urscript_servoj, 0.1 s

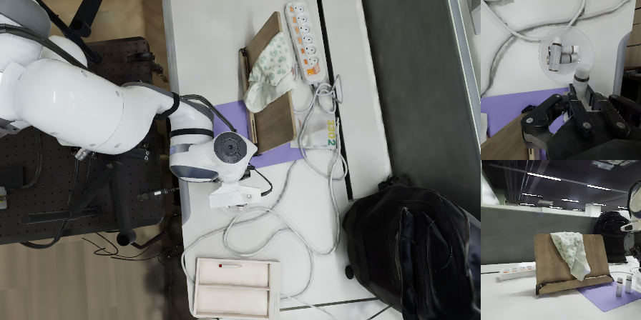R joints -51 14 19 -141 -28 151 -97, 399 -257 123, -8 -14 -99, -100 2 8, 23. Camera 435 -314 1084, 1 12 -99, 99 -12 0
servoj([-0.8902, 0.2386, 0.3380, -2.4625, -0.4858, 2.6437, -1.6964])
rq_move(190)

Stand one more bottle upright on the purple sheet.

servoj([-0.7207, 0.1385, 0.2594, -2.5789, -0.9331, 2.6945, -1.2191])
rq_move(255)
